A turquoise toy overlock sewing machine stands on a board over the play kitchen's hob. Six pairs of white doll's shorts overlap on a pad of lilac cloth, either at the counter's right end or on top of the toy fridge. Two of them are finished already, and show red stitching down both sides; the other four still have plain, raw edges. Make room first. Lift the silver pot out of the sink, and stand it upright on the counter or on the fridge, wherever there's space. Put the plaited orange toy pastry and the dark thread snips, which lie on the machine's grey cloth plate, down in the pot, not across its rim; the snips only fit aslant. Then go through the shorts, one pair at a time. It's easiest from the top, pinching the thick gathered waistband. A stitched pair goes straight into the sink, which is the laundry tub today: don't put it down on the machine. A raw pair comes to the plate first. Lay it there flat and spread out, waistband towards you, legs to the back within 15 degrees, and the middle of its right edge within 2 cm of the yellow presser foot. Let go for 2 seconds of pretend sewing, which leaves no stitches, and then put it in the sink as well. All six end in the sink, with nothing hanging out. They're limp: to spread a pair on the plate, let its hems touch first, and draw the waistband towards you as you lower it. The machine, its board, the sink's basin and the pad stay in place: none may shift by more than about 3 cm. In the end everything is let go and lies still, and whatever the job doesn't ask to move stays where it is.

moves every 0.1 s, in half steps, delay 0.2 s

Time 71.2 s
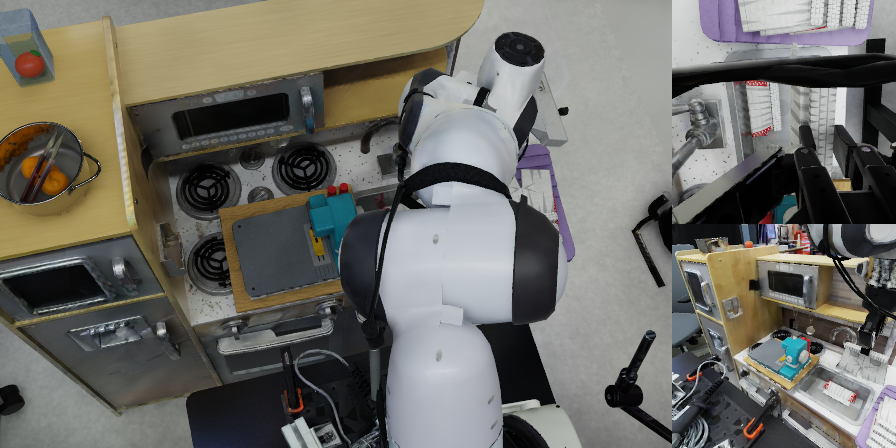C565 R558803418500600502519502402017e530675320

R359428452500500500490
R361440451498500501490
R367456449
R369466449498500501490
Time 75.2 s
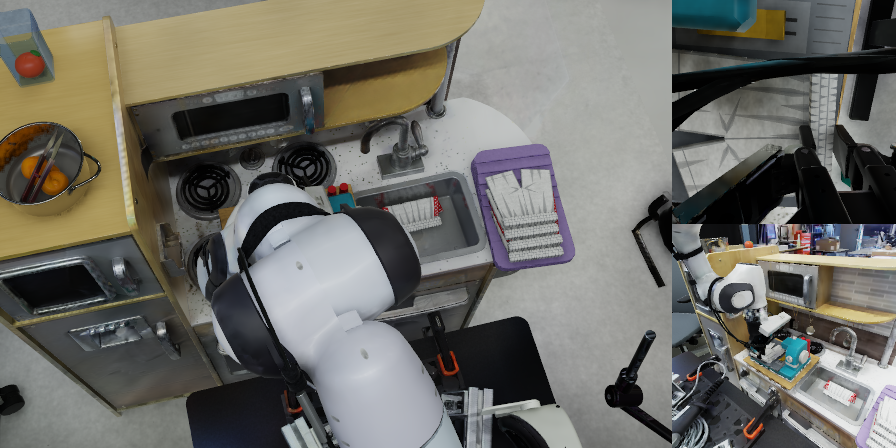C565 R480845384500600499533499406017e499687320

R503504510
R502504503
hold
hold
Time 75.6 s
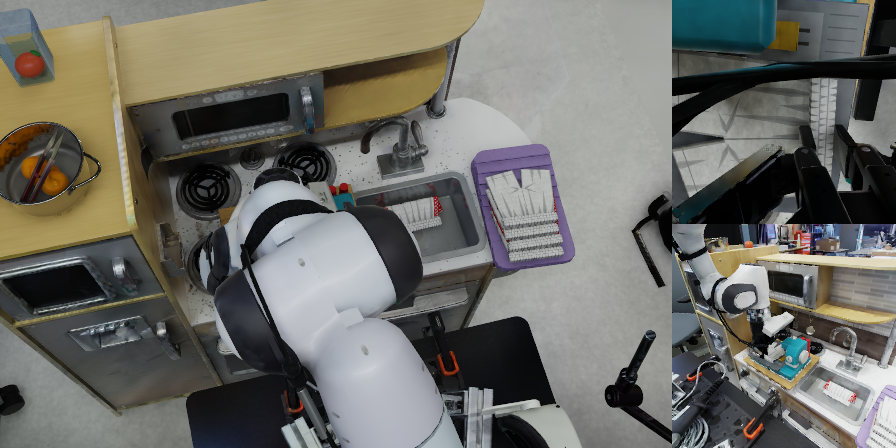C565 R481846386499600500533500406017e500688321

hold
hold
R500498497
R499498496
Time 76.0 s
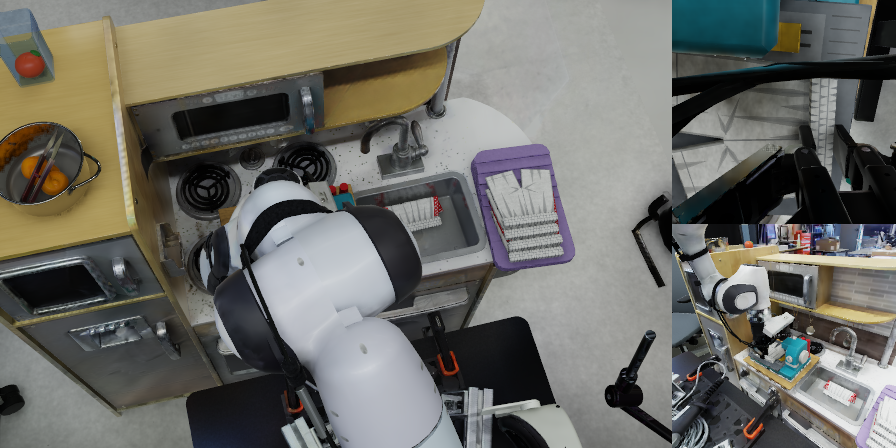C565 R481846387500600500533500406017e499689321

R499498496
R499498496
R499498496
hold
hold
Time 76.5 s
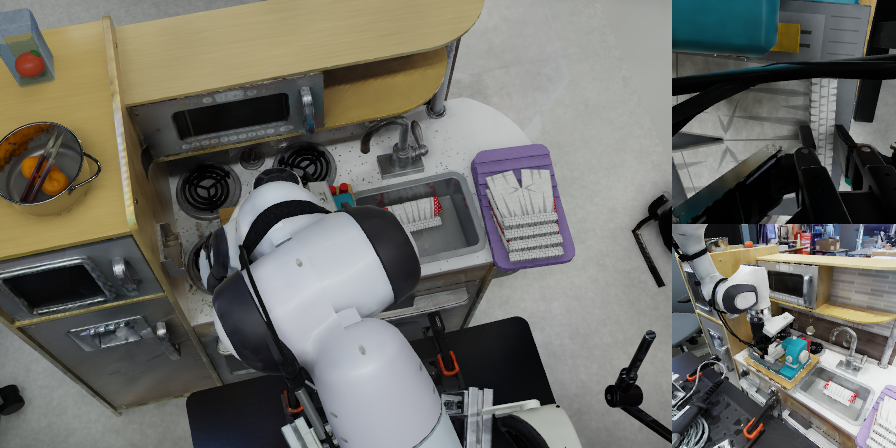C565 R481846386500600500533500406017e499689321

R500498500500502500525
R500496500500502500525
R500496500500502500525
R500498500500502500516
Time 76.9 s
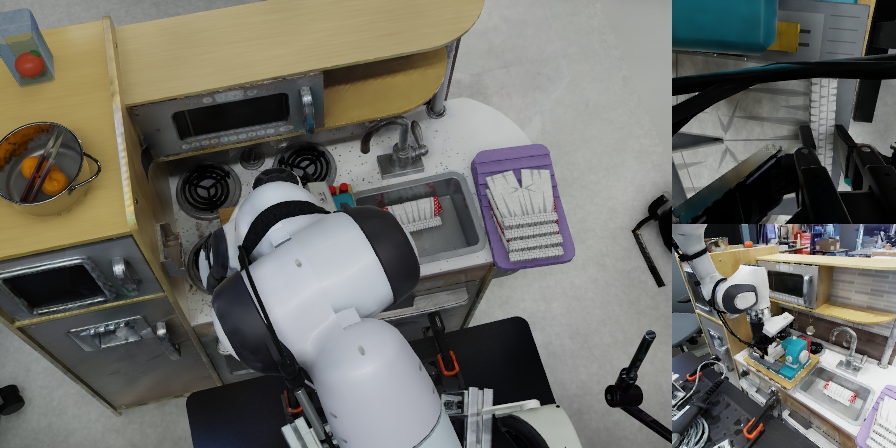C565 R481846386500600500533500406026e499689321

R499488498500502500507
R499478498
R499470498
R498466497
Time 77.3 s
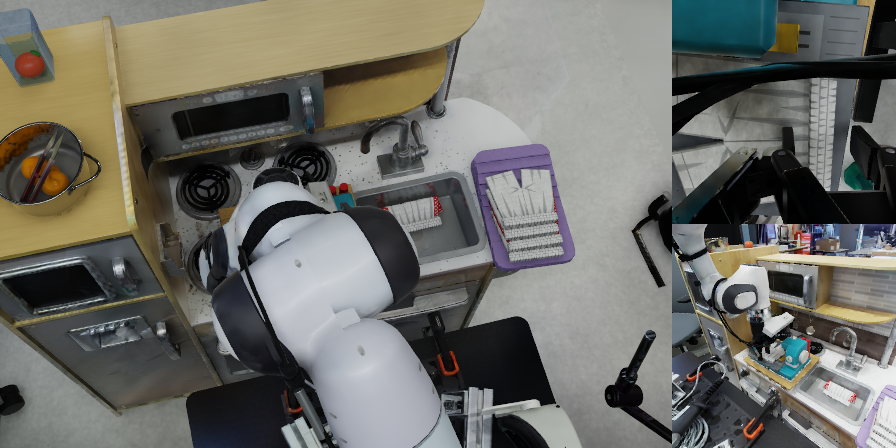C565 R481845386500600500533500406042e499688321

R499472496
R502480493
R504488489
R506492488
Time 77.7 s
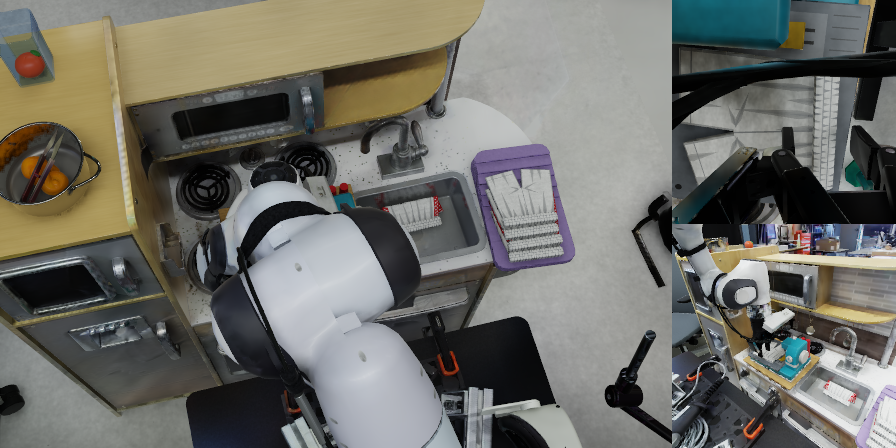C565 R480842388500600500533500406042e499687320

R506494488
R505494491
R504494495
R502496499
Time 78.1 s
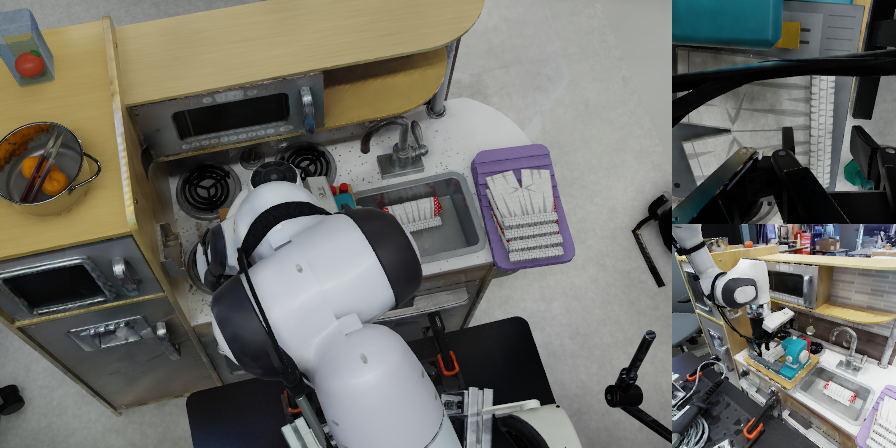C565 R480842386500600499532499405042e499686319

hold
hold
hold
hold
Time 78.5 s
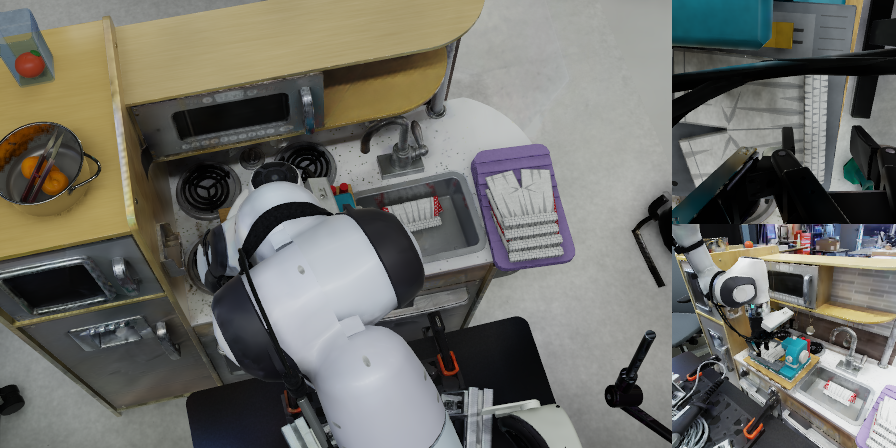C565 R481841386500600499532499405042e500685319

hold
hold
hold
hold
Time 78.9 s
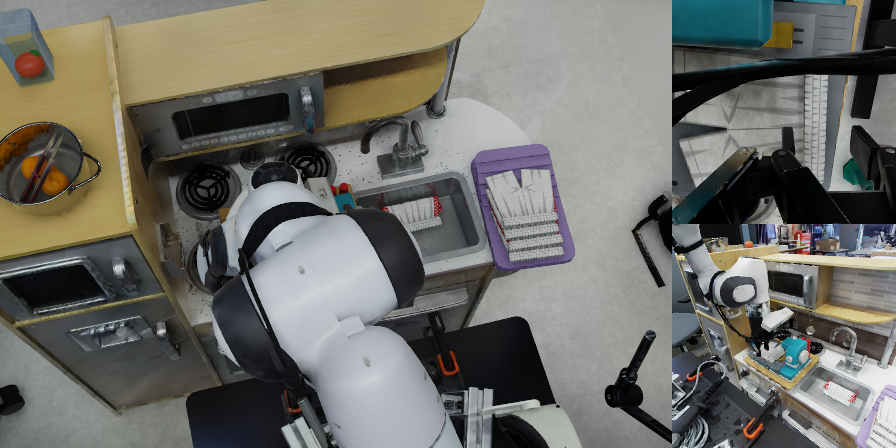C565 R481841386500600499532499405042e500685319

hold
hold
hold
hold
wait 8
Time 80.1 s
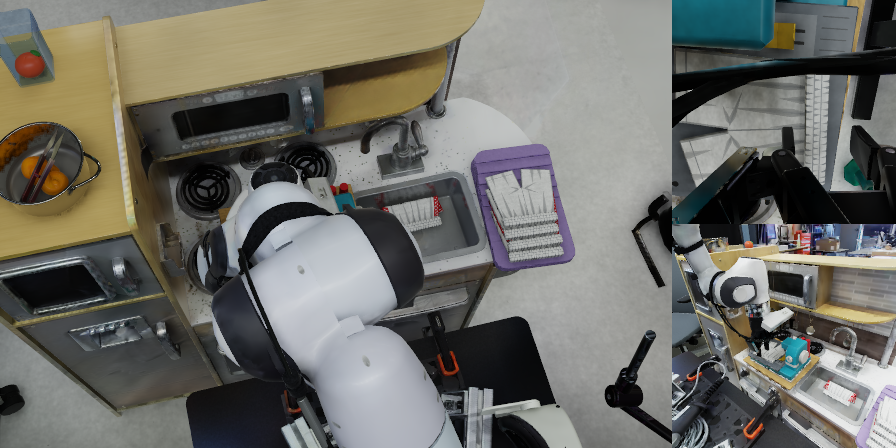C565 R481841386500600500532500405042e500685319

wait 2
R497512502
R497526502
R494536502500498500500
R491544505
R488534504
R486522505
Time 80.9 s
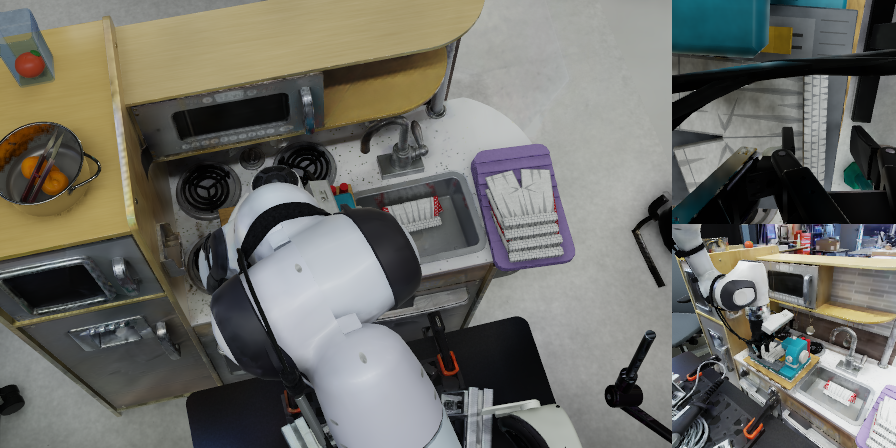C565 R482844385501600500532499405042e499687320

R488512507
R486504508
R486502505501500504460
R490502503500500503460
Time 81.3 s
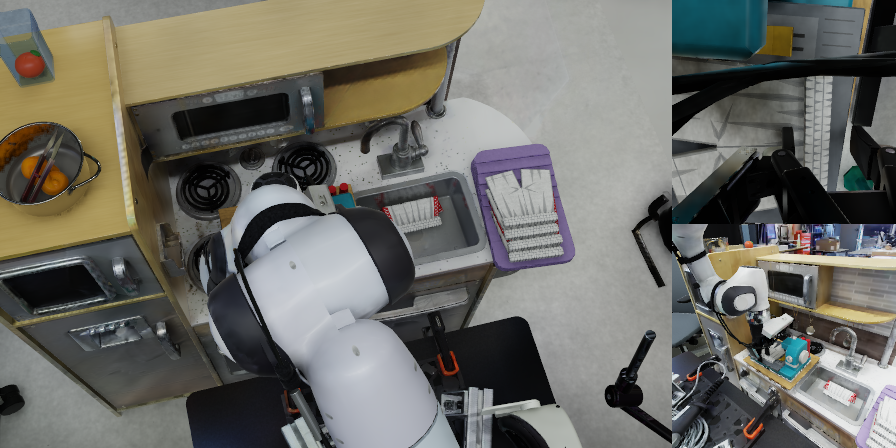C565 R481847386502600500533500406040e498689321

R494504502500500503462
R499504498498500501471
R502506496498500501480
R502506496498500501483
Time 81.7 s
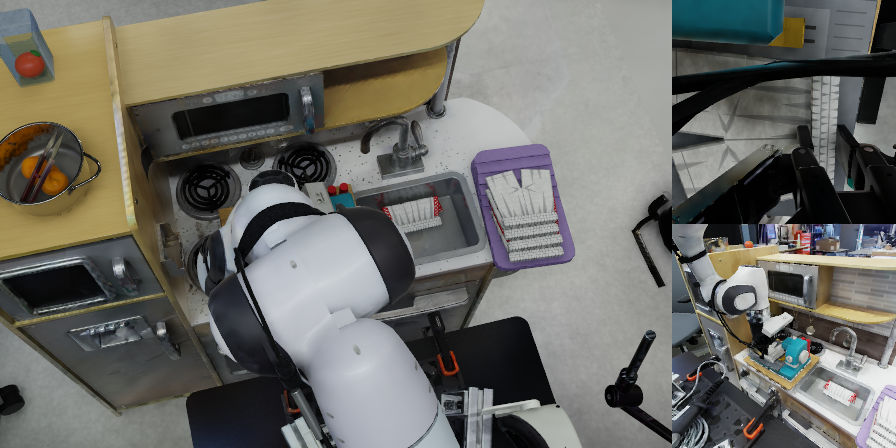C565 R480847387501600501533501406017e498690321

R499484496498500501483
R498462497501498502483
R492414499
R487368500504498502490
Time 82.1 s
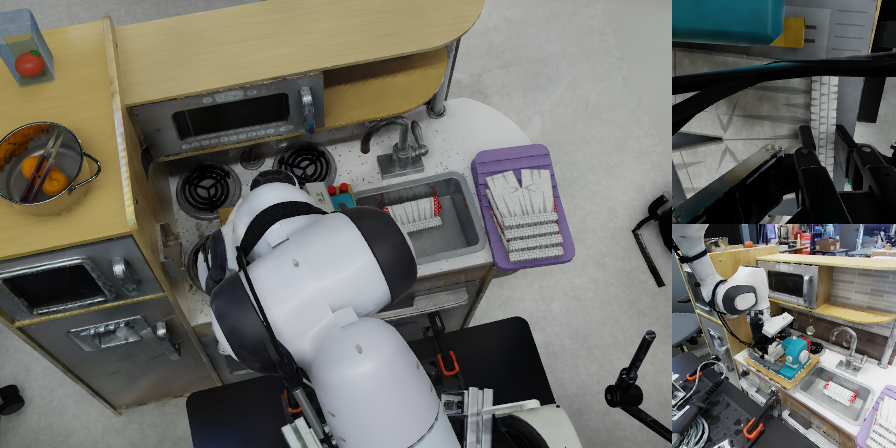C565 R480847387500600501533501406017e499688321

R486324495506498501490
R490298487507498499490
R493290475507500499490
R495292468
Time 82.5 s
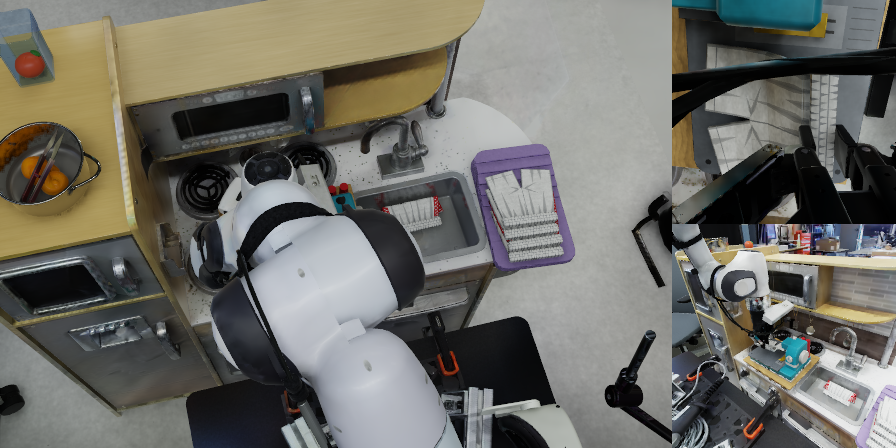C565 R476830392498600505534506406017e501680314

R514300472504502499490
R531310481506504501490
R582360502503506500490
R623408518500508500490
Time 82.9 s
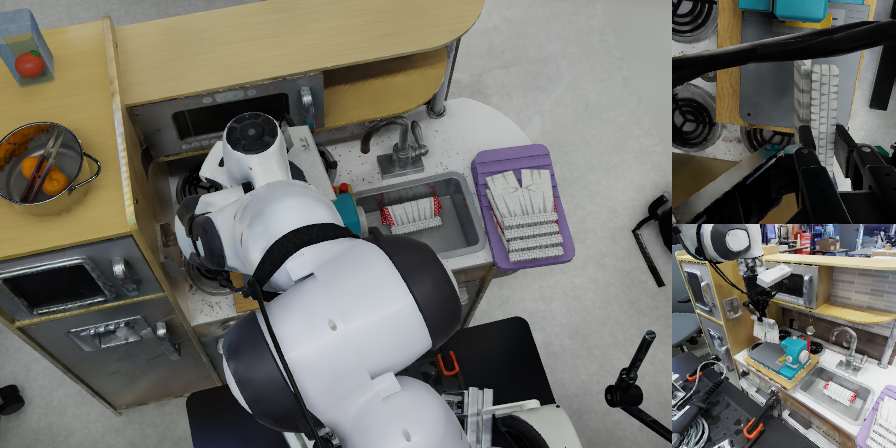C565 R474801394498599510534511407017e508667302

R657456532499508498490
R670486543499506498490
R668498547
R659502551496504501490
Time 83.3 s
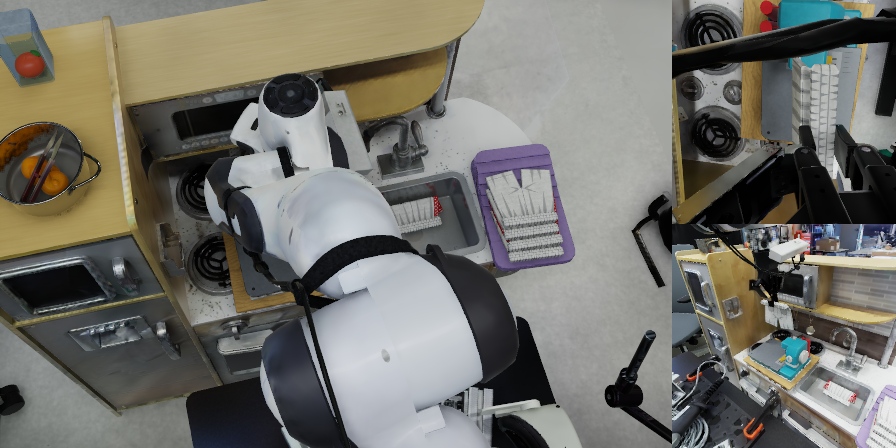C565 R494790402498599513530513405017e516661298

R651502560497504502490
R648502570497504502490
R645514575497504502490
R643526579497504502490
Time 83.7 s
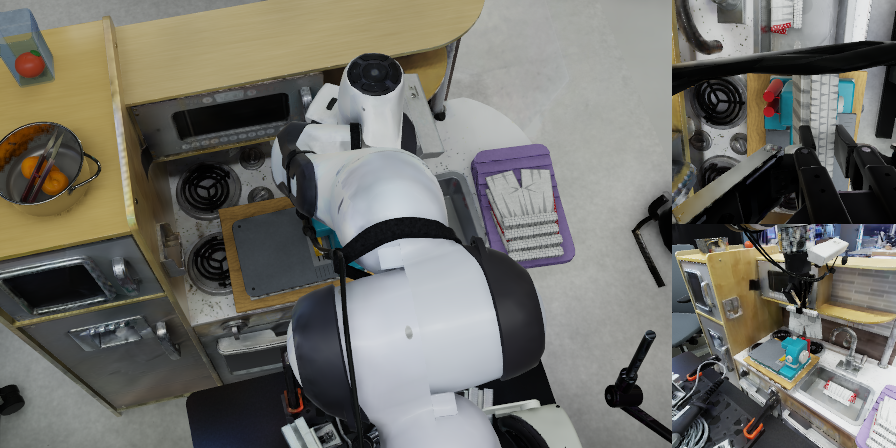C565 R522791412498599513526513404017e522664305

R619556575498504501490
R598582571
R558612559
R529630553501498502490
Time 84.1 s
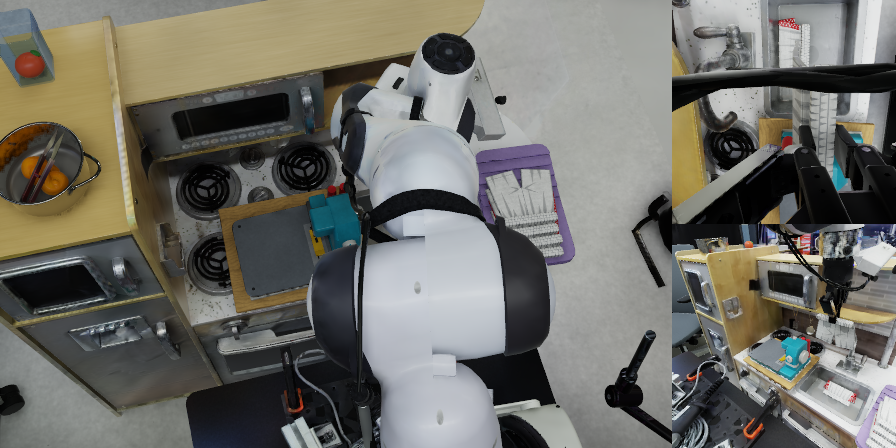C565 R541796420498599513523513404017e525670313

R506640546
R492642542
R489640539
R488638540506498501490
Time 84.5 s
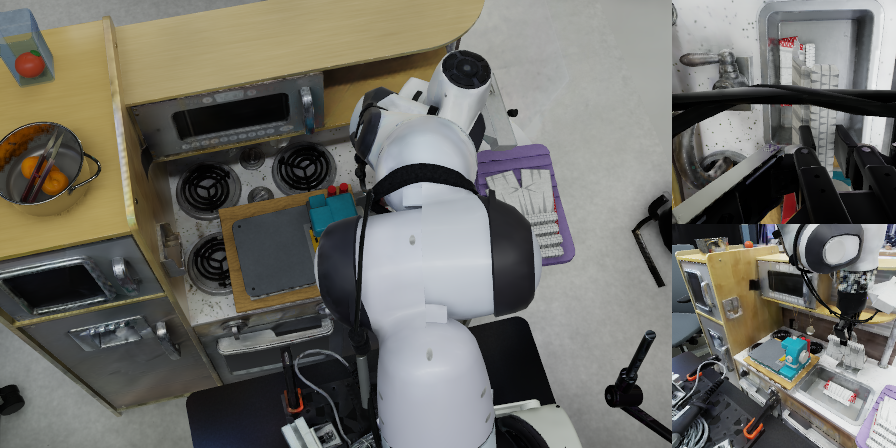C565 R545817425498599512523512404018e526682326

R491636540506498501490
R492636539507498502490
R496626528503498500490
R498618517
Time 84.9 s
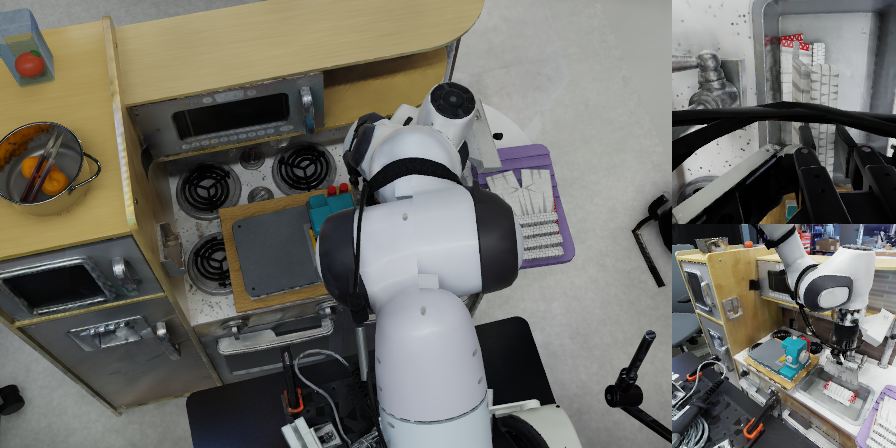C565 R543839427497599513523513404018e526697335

R504602499496498498490
R508590484493498498490
R508578481490498497490
R506572482490498497490
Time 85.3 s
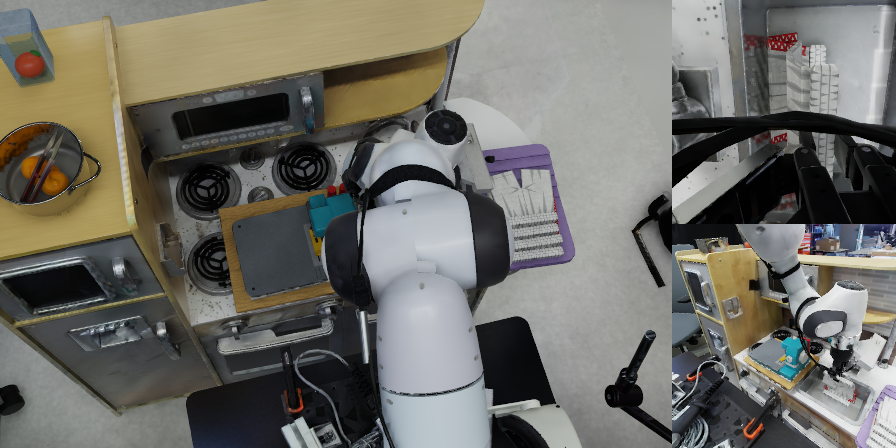C565 R544857425498600510523510403018e527710340

R504570489490500497490
R502570493489500499490
R502562499489500499490
R504554505490500497490
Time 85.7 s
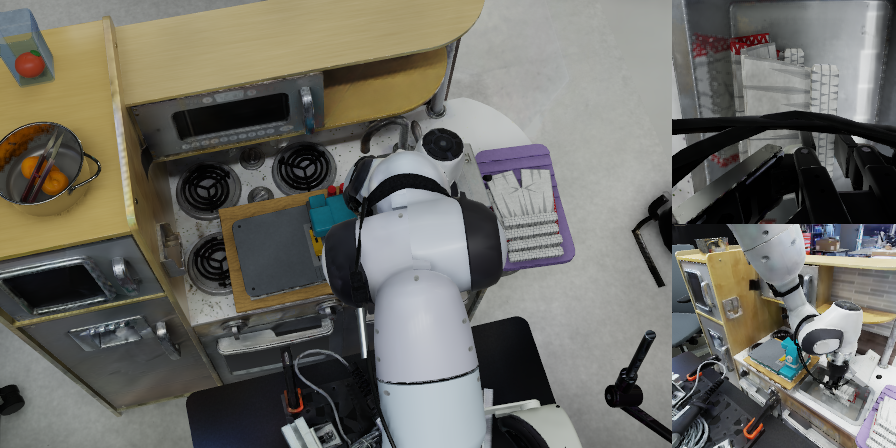C565 R545869420499600505524505403018e527719342

R506532511492500496514
R505512514495500496512
R505496514496498495512
R504490512
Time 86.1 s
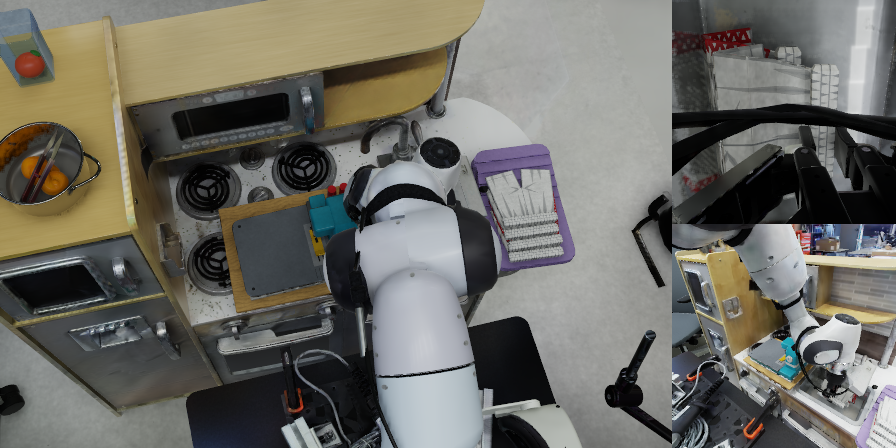C565 R545877420498600501523502403025e527726343

R506490508
R506490505
R505490504
R501492502
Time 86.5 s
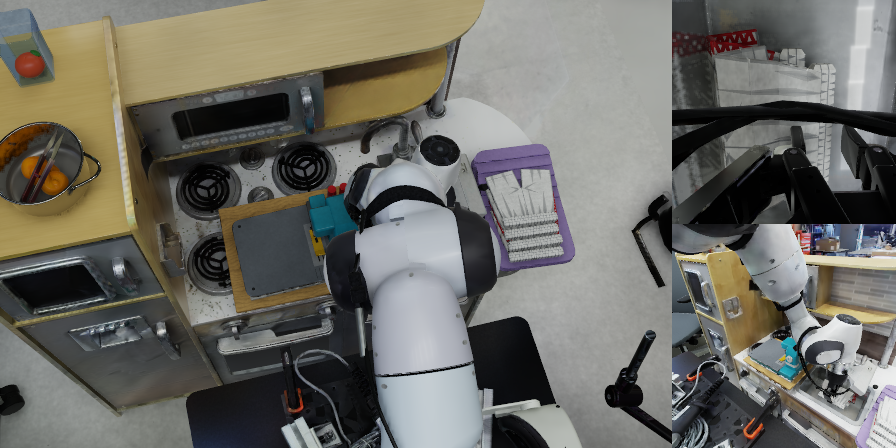C565 R545877421498600501524501403030e527727343

R497496500
R496498498
hold
hold
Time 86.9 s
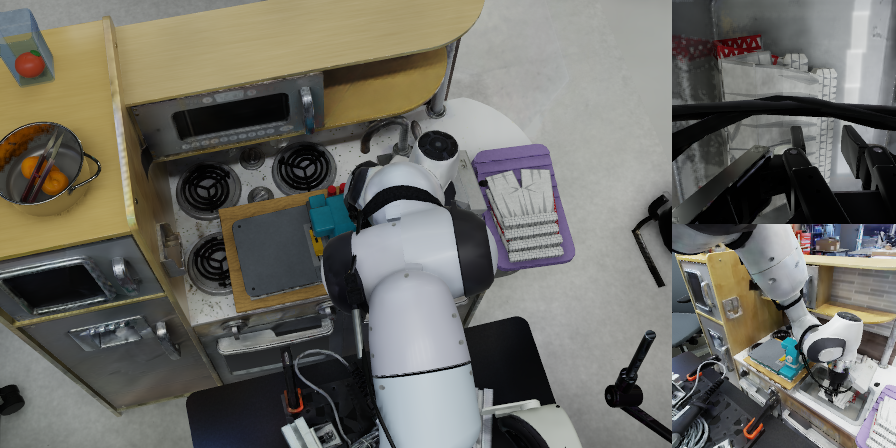C565 R545876421500600500524500403030e526727343

R503500498
R503500498
hold
hold
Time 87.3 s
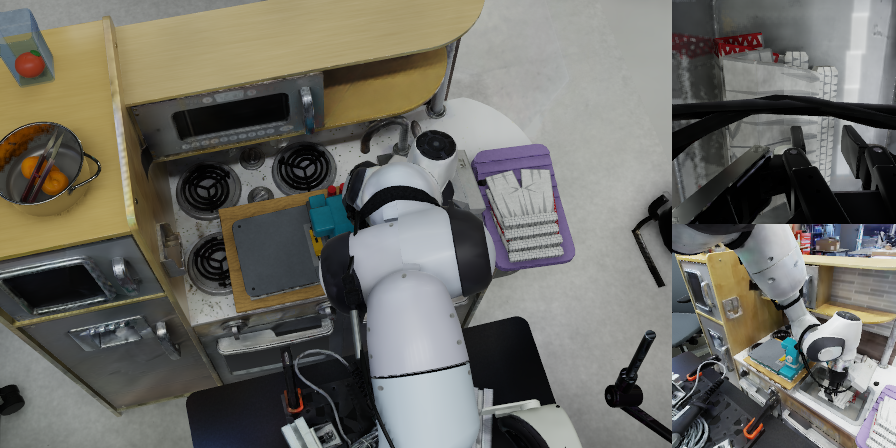C565 R545876421500600500524500403030e525727343

hold
R500482497501502502500
R500462497504502502500
R499422498507504502500
R499382498510504503500
R496346495512506503500
R496322488514506505500
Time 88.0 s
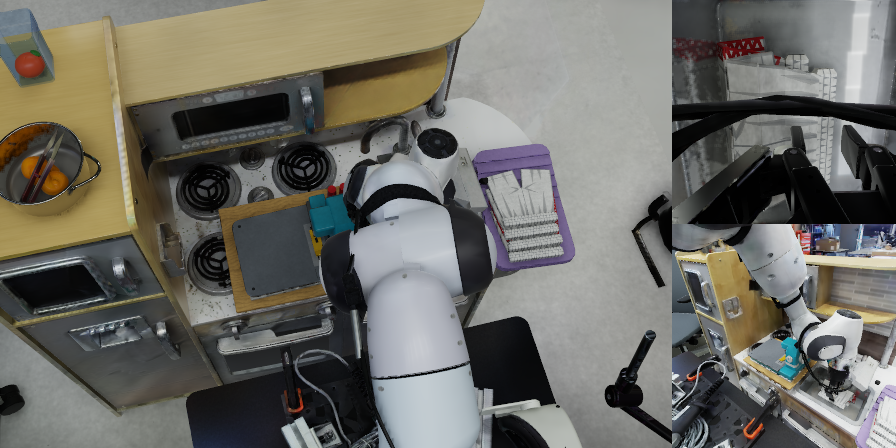C565 R546869423500600502523502403030e526720342

R518326478514506505500
R544338468512506506500
R589390461509506505513
R622436458506504505513
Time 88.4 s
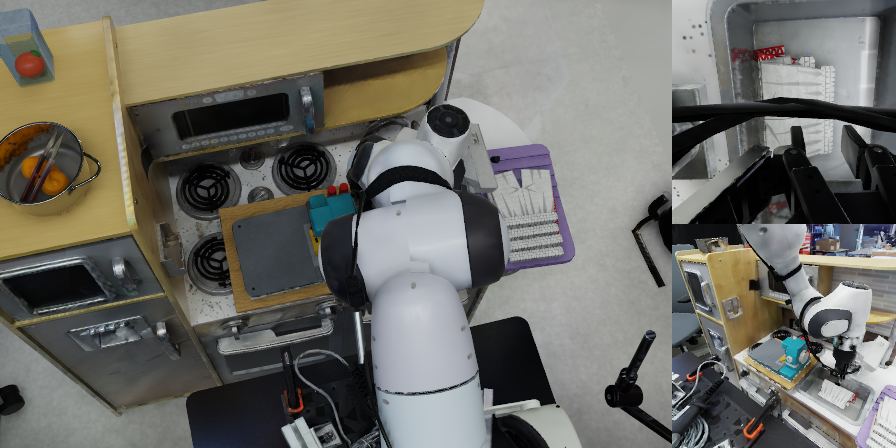C565 R549848425500600508520508402030e528706339

R645474461504504505510
R654496466502504503500
R651502476504504505500
R643506485504502505500
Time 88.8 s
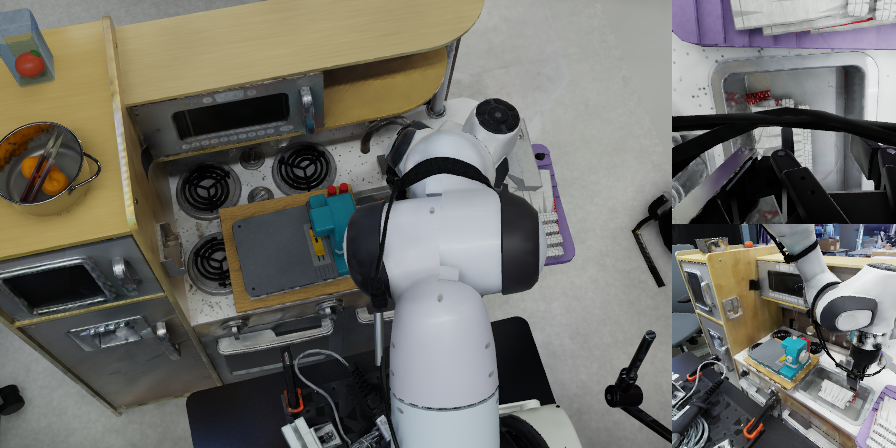C565 R570841420500600509516509402043e536698336

R624518500495502504500
R609530514490500503500
R580536524487498500500
R558540529486496498500
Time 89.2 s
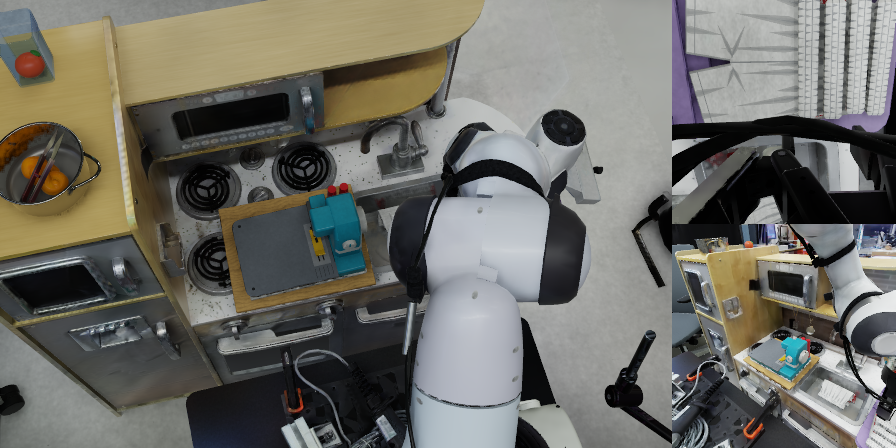C565 R592842415499600506512506401042e546701337

R531532527490496497500
R514522525
R506512521
R504504518
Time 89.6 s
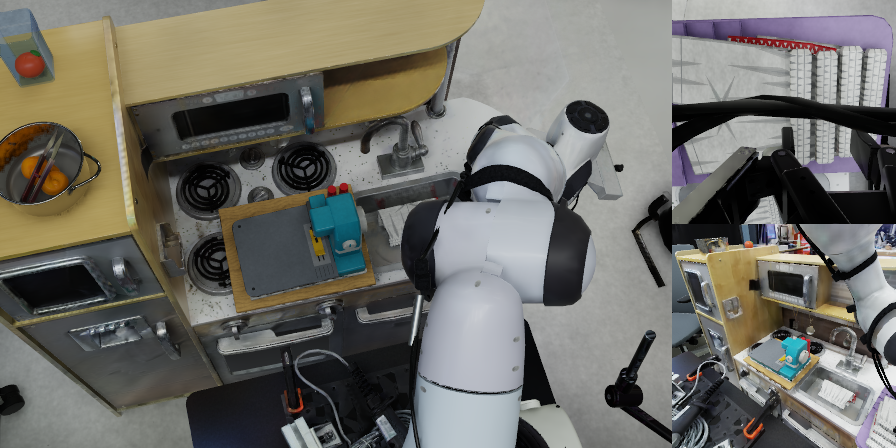C565 R598846417500600500513500401042e549707339

R503500513
R503500510
R502502506
hold
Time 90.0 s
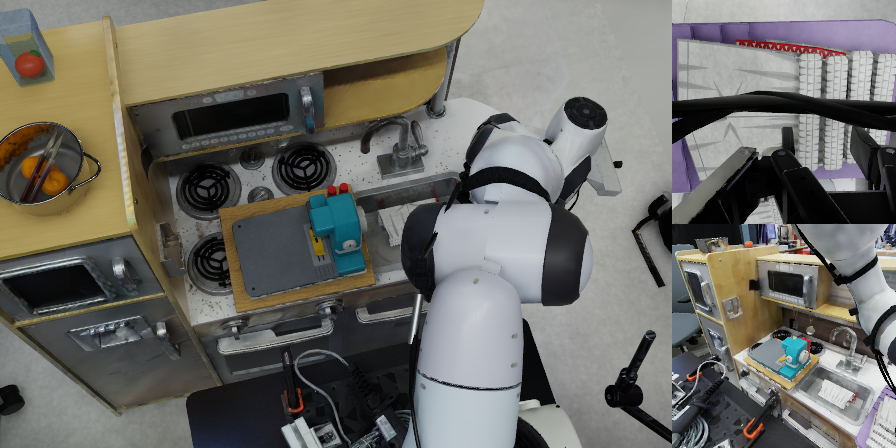C565 R599847419500600500514500401042e549710339

hold
hold
hold
hold
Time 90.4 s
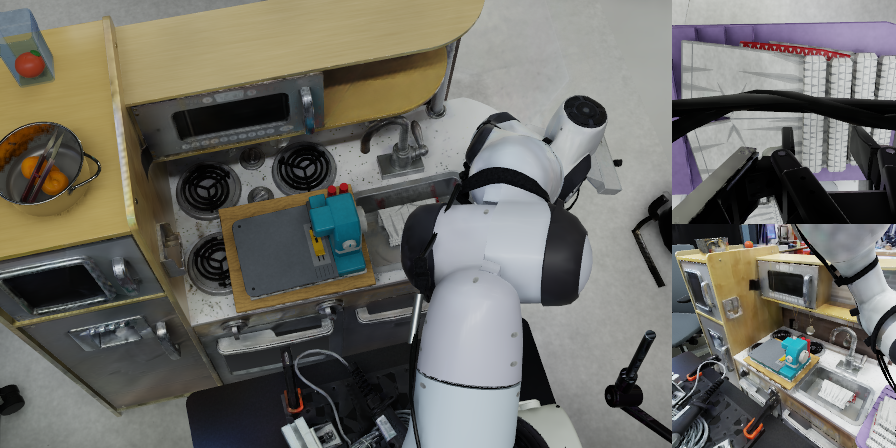C565 R599847419500600500514500401042e549711340

hold
R501512502
R505526506
R506538508
R506546508
R503548508
R502544509
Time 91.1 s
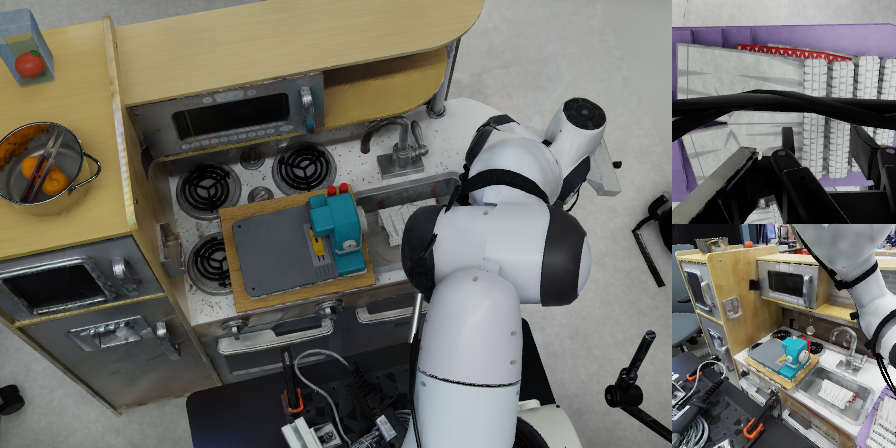C565 R600851419501600499514499401042e549713340

R499530511
R497518512
R495508514
R495502514505500504500
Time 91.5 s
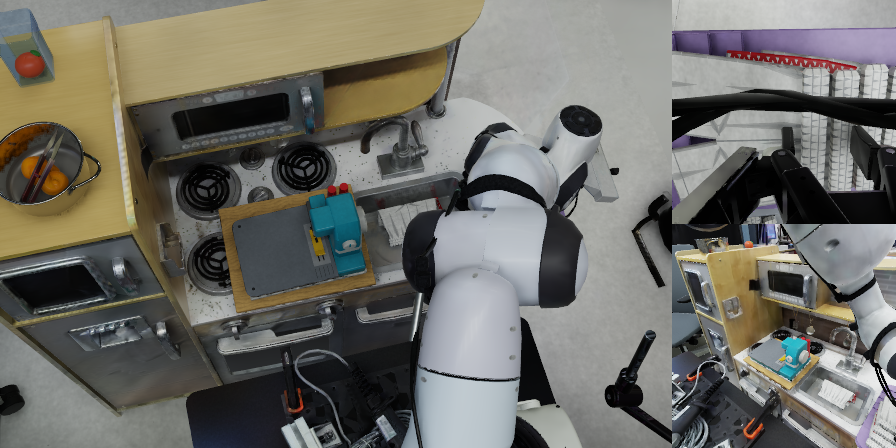C565 R600856418501600498514497401042e550718341

R496498511505500504460
R499496506504500502460
R498496501503500500461
R497498500503500500471
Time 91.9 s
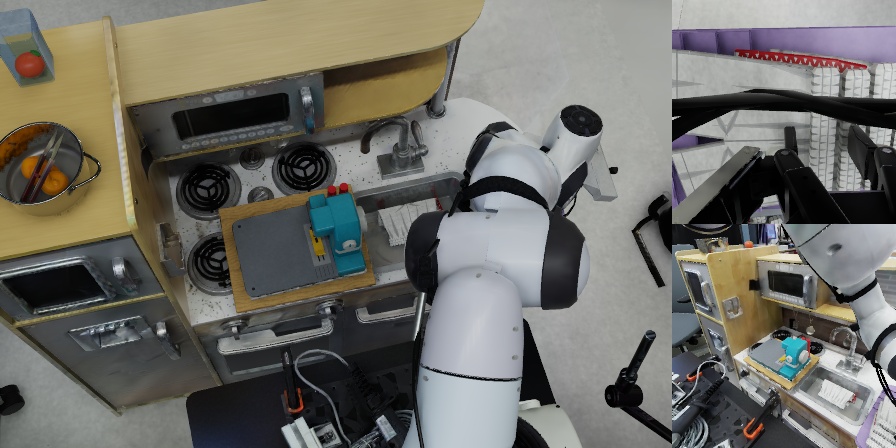C565 R600856420500600499514499401030e551718341

R496500498503500500480
R496500498503498500483
R496500498503498500483
R496500498500498500483
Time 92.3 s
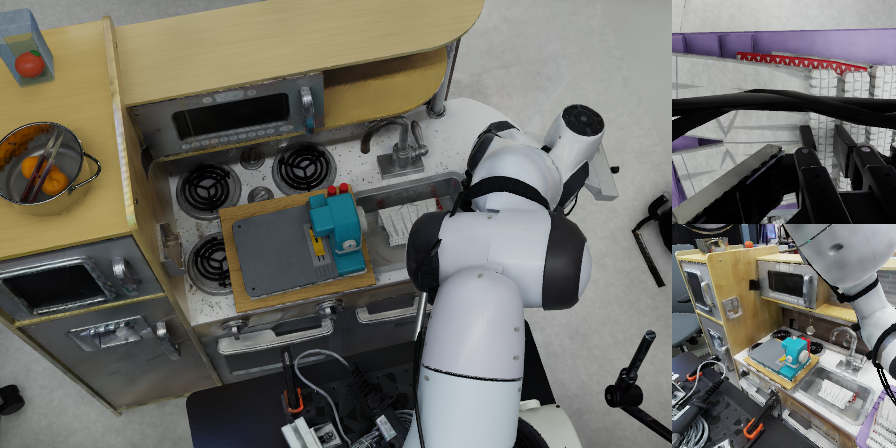C565 R600856420500600499514499401017e551718341

R496500495
R496500495
R496500495
R496500495
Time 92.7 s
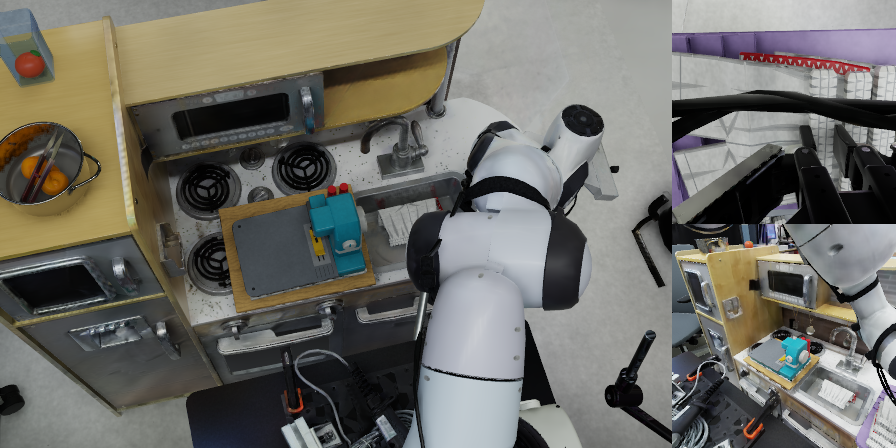C565 R600856421500600500514500401017e551718341

R498500494
R498500494
R498500494
R498498494
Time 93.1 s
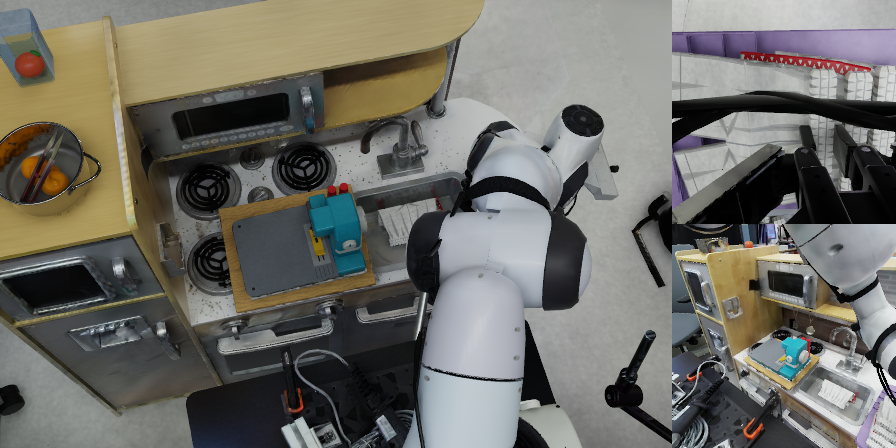C565 R600856421500600500515500401017e551718341

R498498494
R498500494
R496500495
R498500497
hold
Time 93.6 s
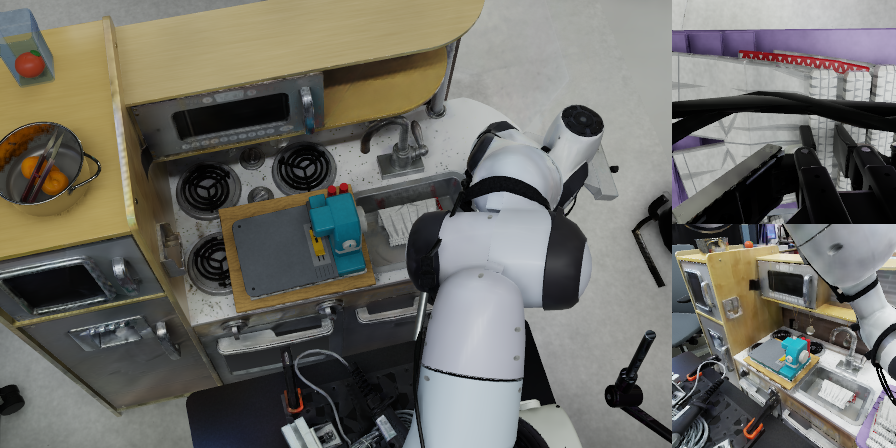C565 R600856420500600500515500401017e551718341

hold
hold
hold
hold
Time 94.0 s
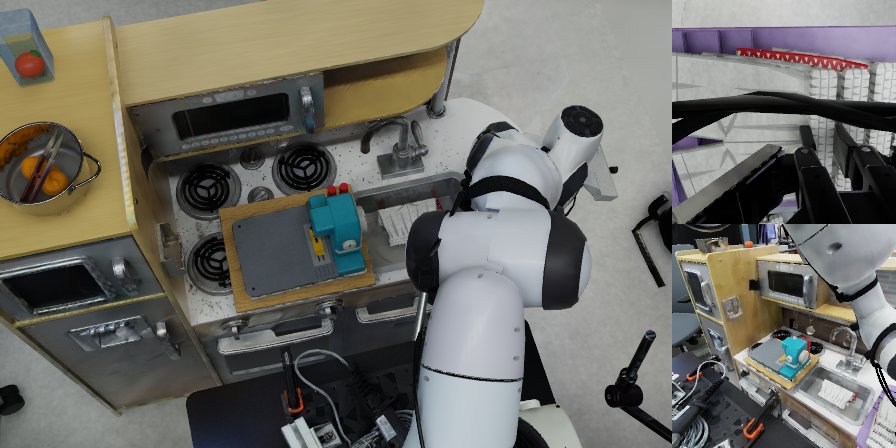C565 R600856420500600500515500401017e551718341

R502478496
R502458493
R505414486
R506372482
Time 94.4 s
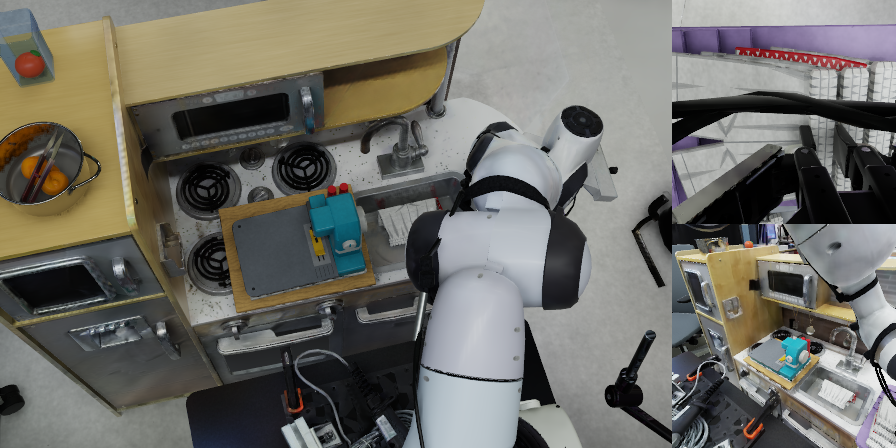C565 R599855419500600499515499401017e550715341

R504334476
R498314468
R465316464
R432326462
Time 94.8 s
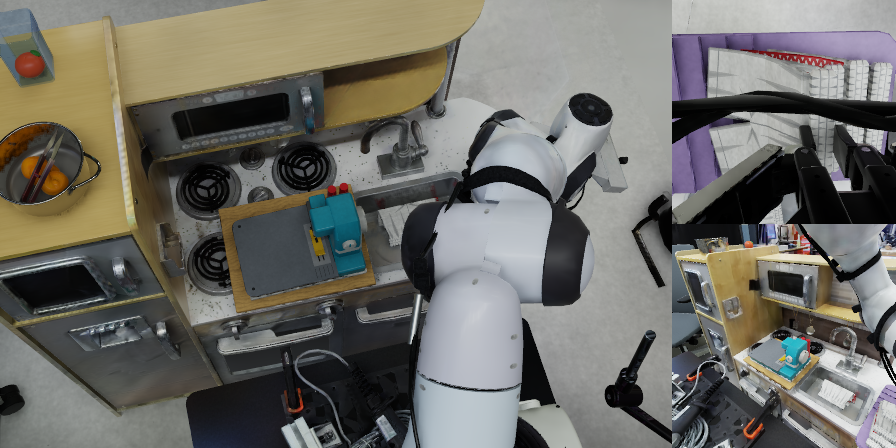C565 R601838419501600501514501401017e547704337

R390356466498496501490
R364382472
R352400476499496498490
R352406479
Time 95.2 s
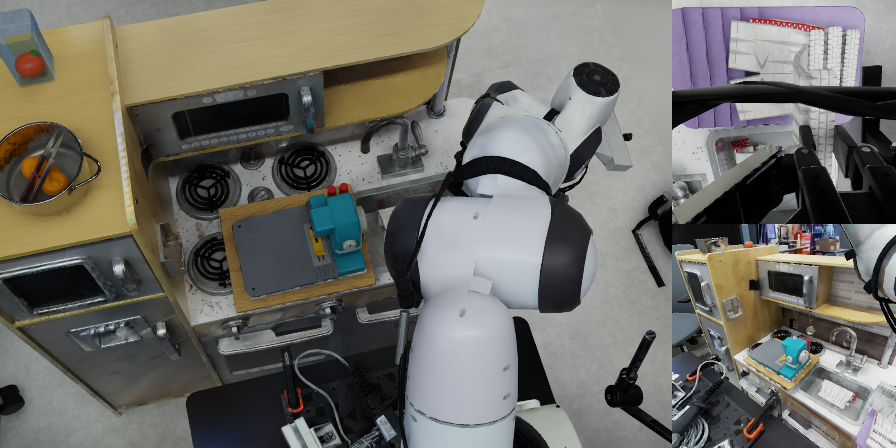C565 R587816416498600502516502401017e540686329

R358406484
R365404486499498496490
R366404488
R366406488499498496490
